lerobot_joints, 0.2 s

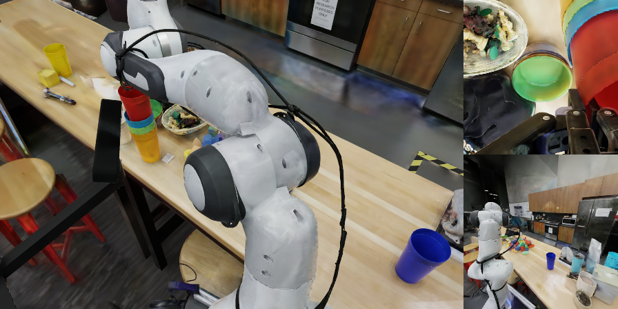R joints 25 14 31 -88 -5 123 -2, 433 580 282, 16 33 -93, -84 53 4, 6. Camera -196 -18 871, 61 31 -73, 44 -90 -1
{"j1.pos": 24.8, "j2.pos": 13.8, "j3.pos": 31.3, "j4.pos": -88.0, "j5.pos": -4.6, "j6.pos": 122.7, "j7.pos": -1.9, "grip.pos": 6}

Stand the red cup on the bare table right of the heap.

{"j1.pos": 25.5, "j2.pos": 14.3, "j3.pos": 31.8, "j4.pos": -78.9, "j5.pos": -5.0, "j6.pos": 114.3, "j7.pos": -1.3, "grip.pos": 0}
